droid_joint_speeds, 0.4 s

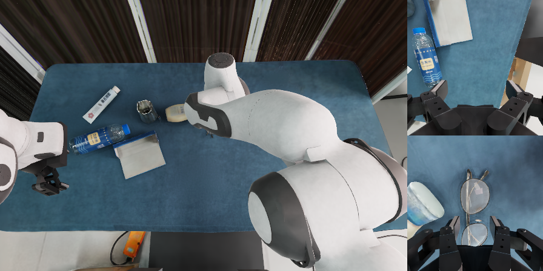R joints 11 39 6 -100 -5 137 -3, 634 -66 39, -3 0 -100, -39 -92 1, 44. L joints 8 -30 6 -150 2 121 44, 367 337 274, 1 -1 -100, -98 -21 -1, 85. Camera 205 -24 867, 40 0 -92, 0 -100 0

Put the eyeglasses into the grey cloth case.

[0.00, 0.04, 0.00, 0.03, 0.00, 0.00, 0.02, 0.48, 0.00, 0.00, 0.00, 0.00, 0.00, 0.00, 0.00, 0.00]
